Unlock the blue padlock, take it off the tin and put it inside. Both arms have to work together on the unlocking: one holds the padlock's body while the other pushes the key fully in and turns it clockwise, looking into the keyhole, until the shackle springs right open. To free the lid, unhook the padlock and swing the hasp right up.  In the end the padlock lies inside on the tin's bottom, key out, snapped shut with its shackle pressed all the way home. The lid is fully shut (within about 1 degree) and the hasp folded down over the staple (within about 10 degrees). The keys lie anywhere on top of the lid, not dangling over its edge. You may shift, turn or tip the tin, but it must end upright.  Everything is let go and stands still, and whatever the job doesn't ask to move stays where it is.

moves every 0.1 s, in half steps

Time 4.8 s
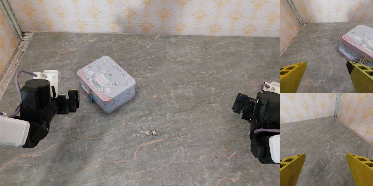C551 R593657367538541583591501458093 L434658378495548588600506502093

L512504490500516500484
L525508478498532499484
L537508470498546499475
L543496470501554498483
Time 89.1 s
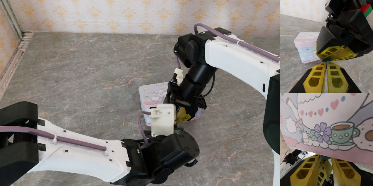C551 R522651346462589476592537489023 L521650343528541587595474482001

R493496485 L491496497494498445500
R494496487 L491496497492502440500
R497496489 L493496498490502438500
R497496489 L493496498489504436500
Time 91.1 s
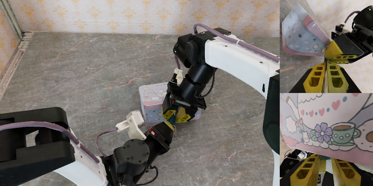C551 R521651346462589475592537489023 L520651342557514581541410487001

R495496489 L490496482498500492500
R495496489 L487498472498500494500
R495496489 L486498460498500494500
R495498491 L484500453
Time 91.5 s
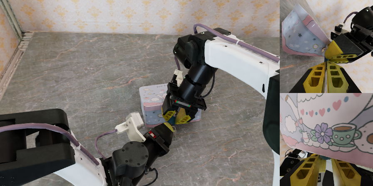C551 R521650344462588473592537488023 L520650341557513581540409487001

R497500497 L482502449
R498500507 L477502444498502501500
R501500516506502500490 L471502440499506504500
R503502524510502499490 L453492443503514516500
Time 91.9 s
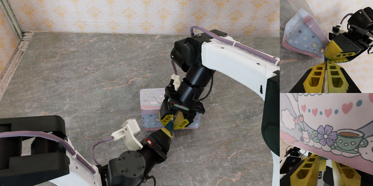C551 R518649339460585466591539488023 L517649336556512582539409486001

R510506533514504498490 L438486448507522529500
R520510538517504493490 L427480453510528541500
R535518546520504483490 L425478458515534548500
R558536545527498465490 L421482466518534551500
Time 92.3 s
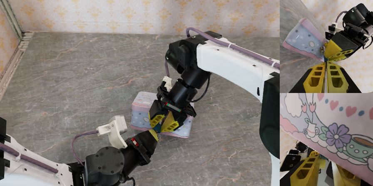C551 R510645335446574460584551483023 L508644332563519575550416479001

R579552545534490448490 L418486472520534552500
R600570547540484431490 L419494483522534552500
R617576554541486427490 L438502489520522538500
R632582556537490424490 L455508491516512524500
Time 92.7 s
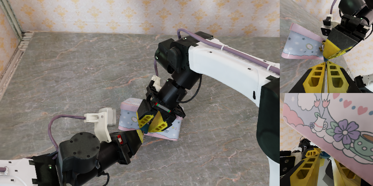C551 R503642334443572460581557487023 L500641330571528565560428465001

R647586556532494421490 L469510493513504515500
R647586556532494421490 L469510495509500510500
R647586556532494421490 L469510495509498508500
R647586556532494421490 L469510495508496506500
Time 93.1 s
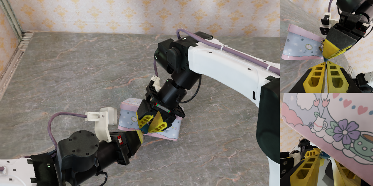C551 R503642334443572460581557488023 L500641330572528563561431461001

R647586556532494421490 L469508495506494506500
R647584556533494423490 L469508495506494505500
R647584556533494423490 L469508495506494505500
R647584556533494423490 L469508495506494505500
R647584556533494423490 L469508495506494505500
R647584556533494423490 L469508495506494505500
R647584556533494423490 L469508495506494505500
R500500500500500500490 L500500500500500500500
hold
R505504503
R507506504
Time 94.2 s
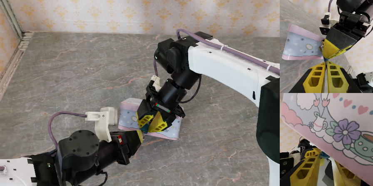C551 R503642334443572460581557488023 L500641330572529564562432461001

R509506503
R509506503
R507506504
R507506502
R507504502
R507504502 L499500498496496495500
R507504502 L499500498491490490500
R507504502 L498500499487486485500
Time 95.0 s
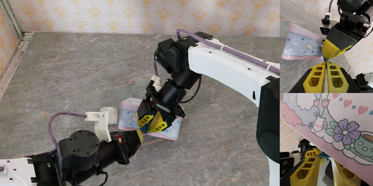C551 R503642334443572460581557488023 L500641330571528564561430463001

R507504502 L496500501485482484500
R507506502 L497500503484480482500
R507506504 L495500504483478480500
R506506505 L495502504483476480500
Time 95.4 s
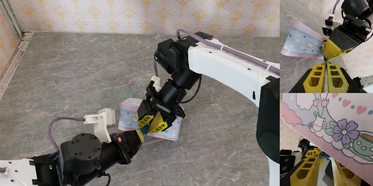C551 R503642333444572460581557488023 L501641330569528566558424472001

R506506505 L493502504483476480500
R506504505 L494500506483476480500
R504504505 L494500506483476480500
R504504505 L492500507483474478500
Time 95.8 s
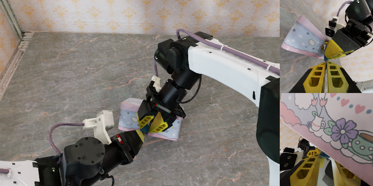C551 R503642333444573460582556488023 L501641330566528569554418482001

R503504503 L492500507483474478500
R501502504 L490500509487478483500
R501502504 L490498509490482488500
L490498509496486493500
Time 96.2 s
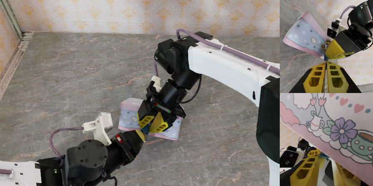C551 R503642334444573460582556488023 L501642329565528571549414489001

L490498509496486495500
L490498509499486496500
L490498509499488496500
L490498509499488498500
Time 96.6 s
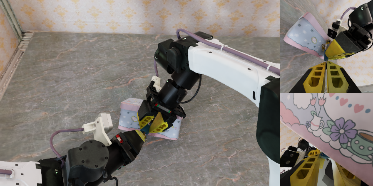C551 R503642334444573460582556488023 L501642329564528572548413491001

L490498509499490498500
L492500507500492500500
L494500506
L494500506
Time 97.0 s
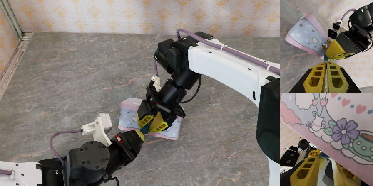C551 R503642334444573460582557488023 L501641330562528573548413493001

L495500506
L495500504
L497500503
L497500503
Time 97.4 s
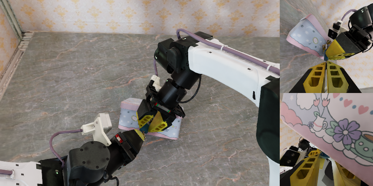C551 R503642334443572461581557488023 L500641330562528574548413493001

R504502499 L497500503
R504502499
R503502497
R503502497
R503502497
R505502496
R505502496
R505502496
R505502496 L501500498
R505502496 L502500493
R505502496 L502500487
R505502496 L503500482
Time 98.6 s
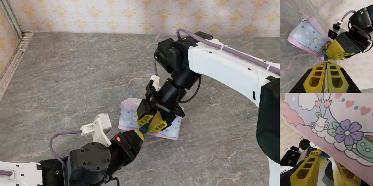C551 R502642334443572461581558488023 L500641330560528575549413493000

R506504498 L502500479
R508504498 L501502477
R508504498 L500502479
R506504498 L499502477
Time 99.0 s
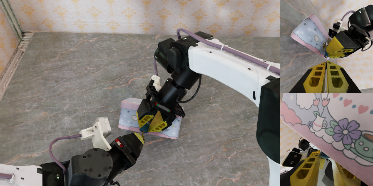C551 R503643335444573461582556488023 L500641328558527577549413494000

R503502497 L501500475499506498500
R495496491 L506502471497512497500
R486492488495498506490 L510506470496516499500
R486492490496498507490 L511510474496516499500
